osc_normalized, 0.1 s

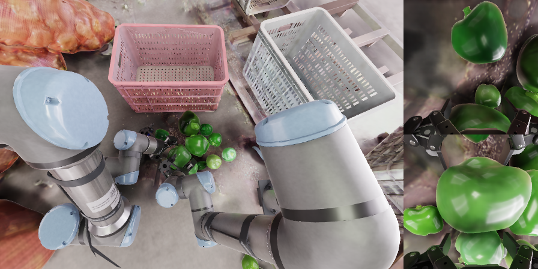R 178 21 47, 40 -21 -89, 55 -73 42, 87. L 271 95 48, 5 -46 -89, 56 -72 40, 88. Camera 70 4 905, 31 -8 -95, -8 -99 6

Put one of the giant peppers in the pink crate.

[0.017, 0.008, -0.005, 0.000, 0.000, 0.000, -0.99, -0.020, -0.014, -0.005, 0.000, 0.000, 0.000, -1.00]
